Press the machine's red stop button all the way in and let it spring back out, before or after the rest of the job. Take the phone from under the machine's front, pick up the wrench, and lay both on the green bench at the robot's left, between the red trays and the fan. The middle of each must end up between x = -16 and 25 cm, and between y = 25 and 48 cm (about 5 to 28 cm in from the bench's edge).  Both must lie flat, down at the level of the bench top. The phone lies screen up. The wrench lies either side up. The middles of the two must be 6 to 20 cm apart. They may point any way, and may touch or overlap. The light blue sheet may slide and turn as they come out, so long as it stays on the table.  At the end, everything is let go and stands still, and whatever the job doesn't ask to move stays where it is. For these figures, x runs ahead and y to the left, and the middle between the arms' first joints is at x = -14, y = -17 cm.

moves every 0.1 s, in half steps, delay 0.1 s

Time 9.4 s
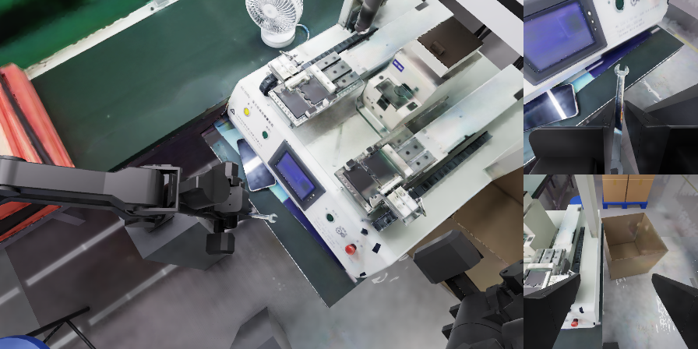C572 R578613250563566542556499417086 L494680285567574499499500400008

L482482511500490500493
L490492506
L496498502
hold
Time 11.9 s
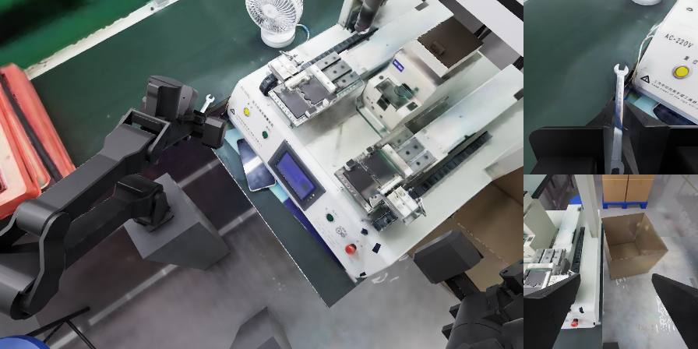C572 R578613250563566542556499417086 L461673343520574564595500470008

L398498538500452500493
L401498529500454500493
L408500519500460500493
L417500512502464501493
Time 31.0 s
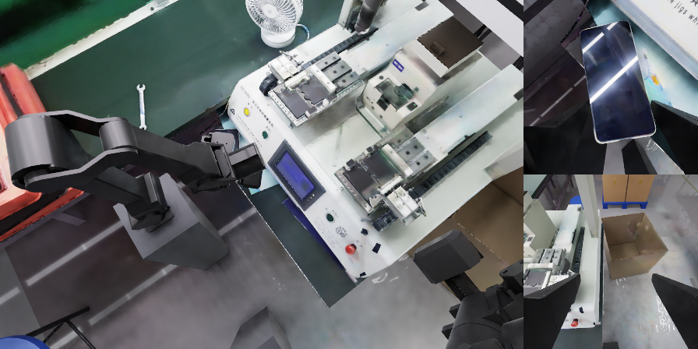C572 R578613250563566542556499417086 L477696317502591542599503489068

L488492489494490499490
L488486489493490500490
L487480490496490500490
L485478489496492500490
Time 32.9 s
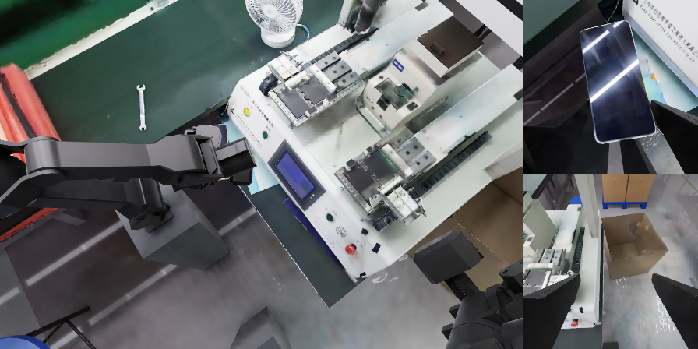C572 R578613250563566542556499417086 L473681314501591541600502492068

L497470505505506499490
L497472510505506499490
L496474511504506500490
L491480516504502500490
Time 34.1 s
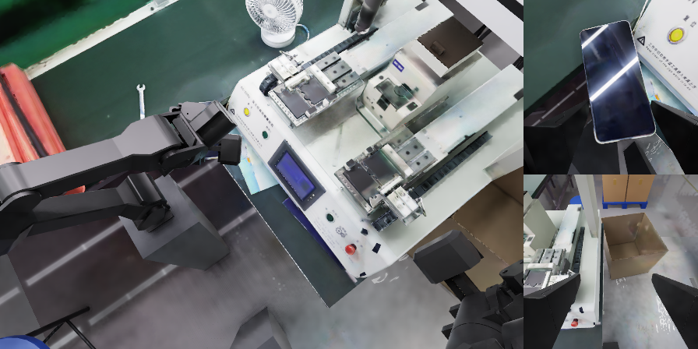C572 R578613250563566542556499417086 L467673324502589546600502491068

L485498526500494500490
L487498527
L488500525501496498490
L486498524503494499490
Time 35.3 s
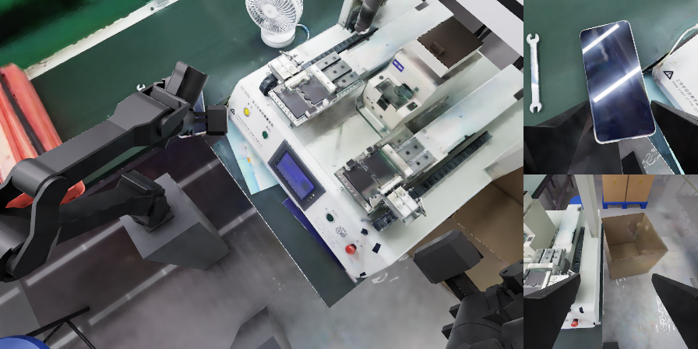C572 R578613250563566542556499417086 L458673338498588547600501501068

L488498525
L487498527503496499490
L485498526503494499490
L486500524
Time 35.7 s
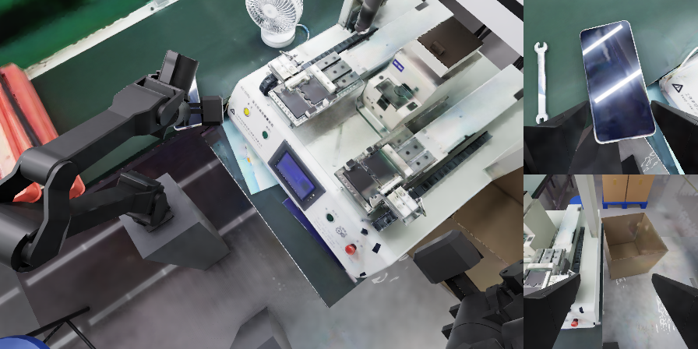C572 R578613250563566542556499417086 L455673343497588547600501505068

L487498527500494500490
L487498527
L487500527502496501490
L487502527503494499490
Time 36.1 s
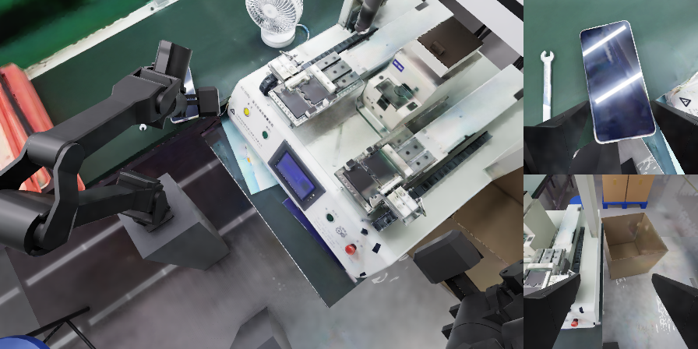C572 R578613250563566542556499417086 L452673349495588547600501509068

L488502525
L490506526
L494512527500498500490
L496516523
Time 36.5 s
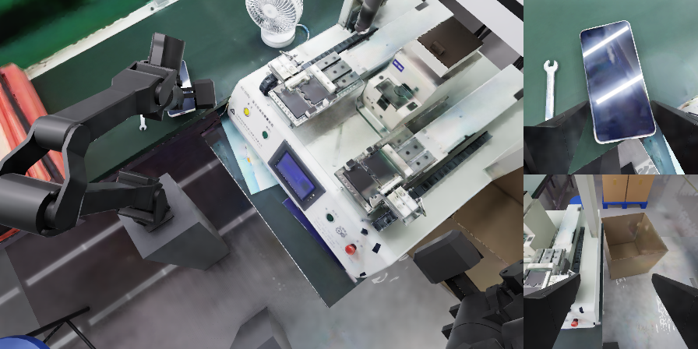C572 R578613250563566542556499417086 L451675353494588548599501511068

L499512513
L499510506
L500510500
L500506500
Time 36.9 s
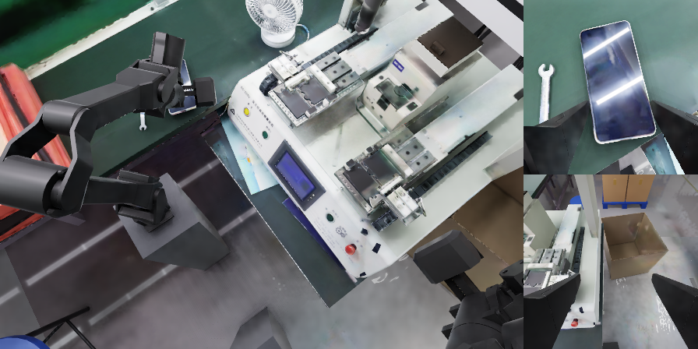C572 R578613250563566542556499417086 L450677355493588548599501512068

L502502501500500500517
L500502500500500500517
L502500501501500498514
hold
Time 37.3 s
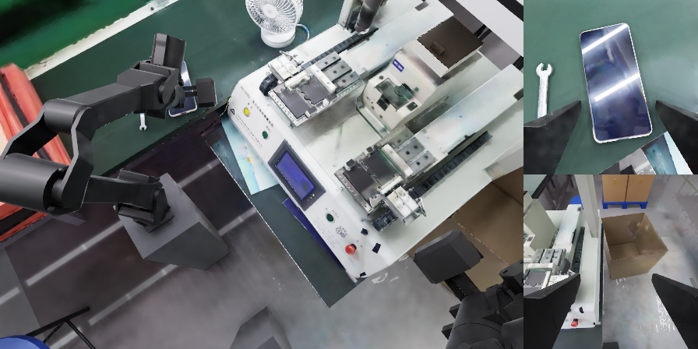C572 R578613250563566542556499417086 L450678355494588548599501512085

hold
hold
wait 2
L501488498
L499476497
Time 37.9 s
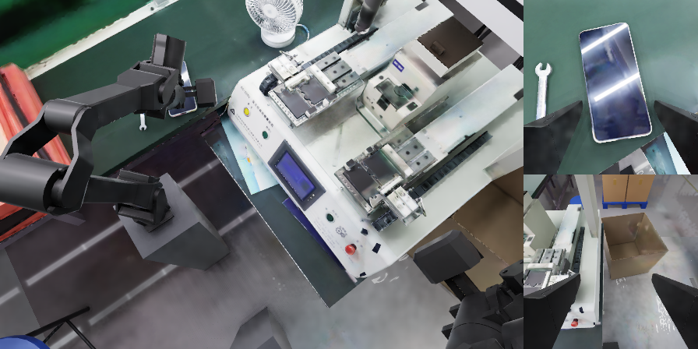C572 R578613250563566542556499417086 L450677355494588548599501512084

L499468497
L499472497
L501474494
L501474489
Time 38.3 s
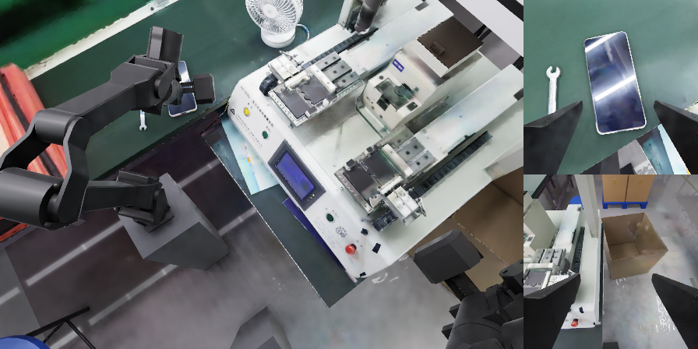C572 R578613250563566542556499417086 L450672354494588548599501511084

L502472488
L502474488
L501486494
L498494499
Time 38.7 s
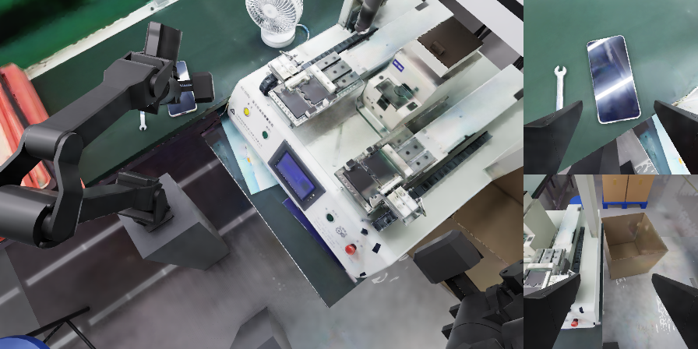C572 R578613250563566542556499417086 L451668352494588548599501511084

hold
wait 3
R498506503
R489522512499498502500
R475542523498494503500
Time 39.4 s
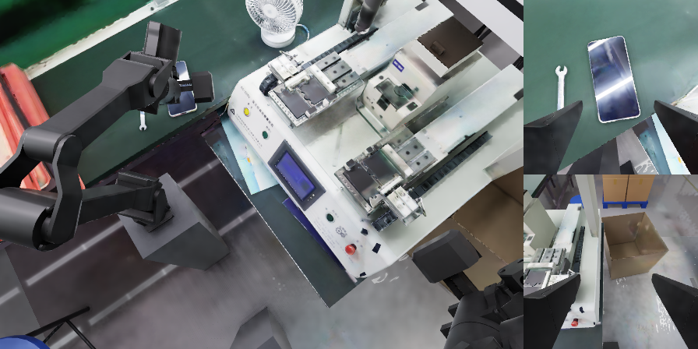C572 R577615251562566542557499418086 L451667352494588548599501511084

R463562532500490504500
R451580537499488506500
R440594537497488505500
R431602532497486505500
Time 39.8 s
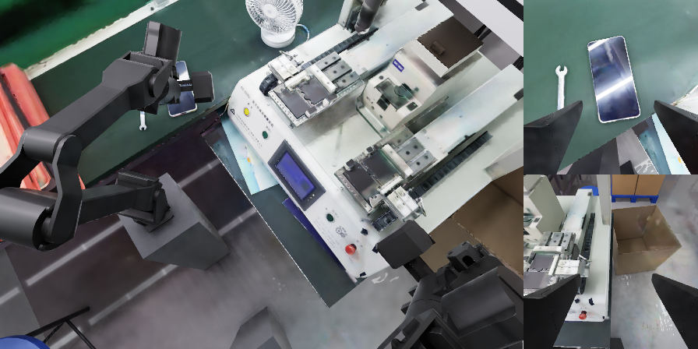C572 R569628257557569545562500422086 L451667352494588548599501512084

R425608526497486505500
R421608517495486504500
R420606507495486504500
R423598498495486504500
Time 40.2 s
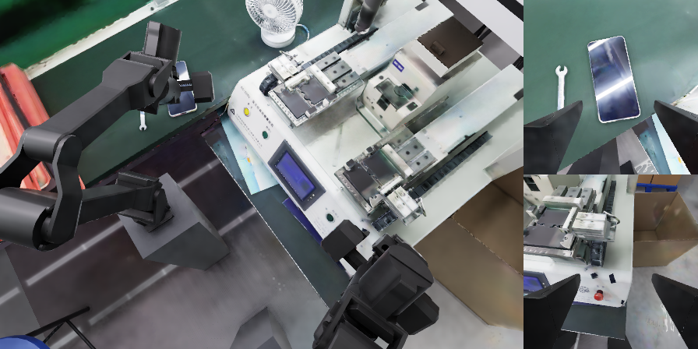C572 R553649262550572548570500428086 L451667352494588548599501512084

R433586492496488502500
R445572487496490502500
R460554486497494501500
R475530491
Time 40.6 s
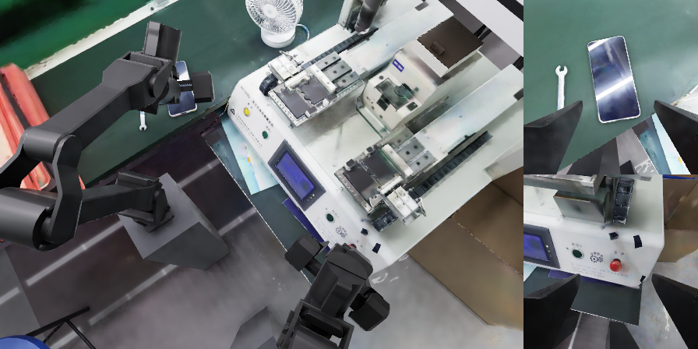C572 R540665259545574550575499434086 L451667352494588548599501512084

R490512497
hold
hold
hold
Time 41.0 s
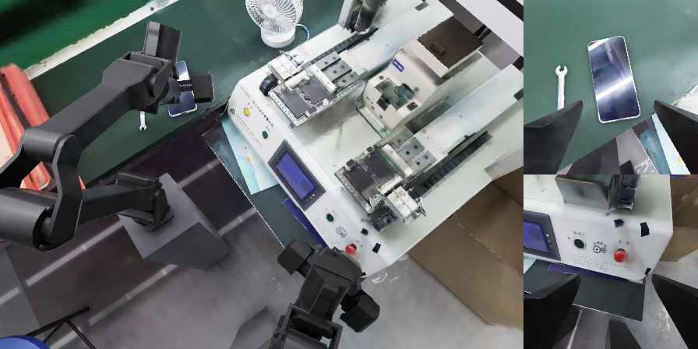C572 R538668259545574550575499434086 L451667352494588548599501512084

hold
R504500505500498500460
R508502509500498500460
R509502512502500501460
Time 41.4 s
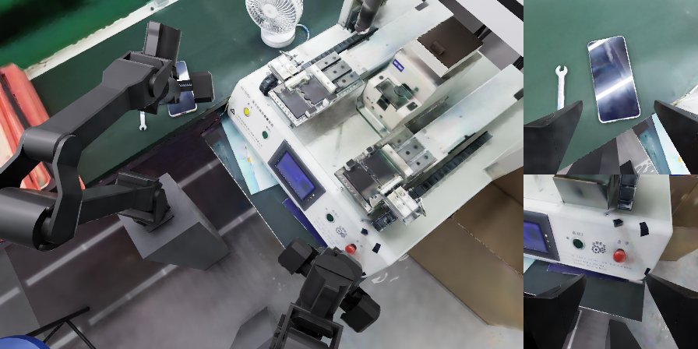C572 R539668259545574550575498434061 L451667352494588548599501512084

R507502511502500501460
R508502509500500500472
R510502510500500500485
R510502510
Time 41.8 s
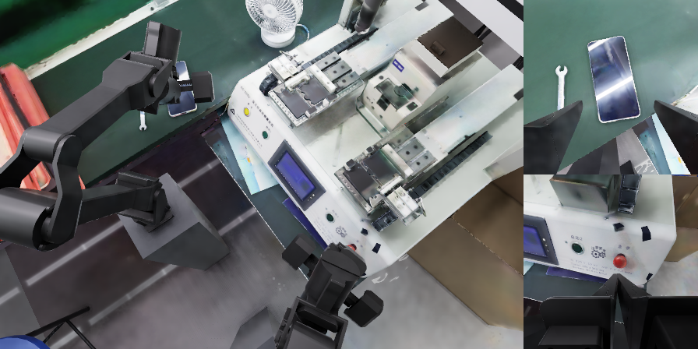C572 R541669261545574550575499434000 L451667352494588548599501512084

R509504512
R508504509
R509506508
R506502506
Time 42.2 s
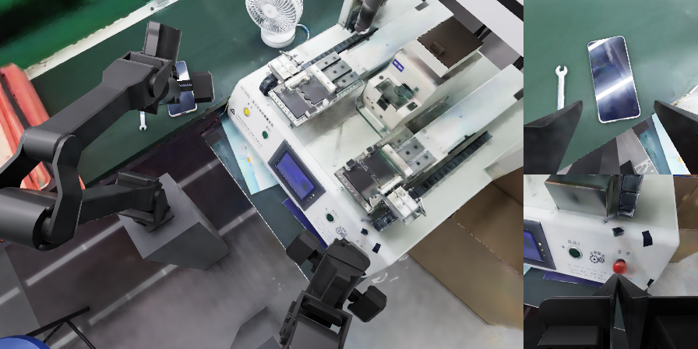C572 R543670263545574550575499434000 L451667352494588548599501512084

R506502506
R506504506
R507506504
R506504506
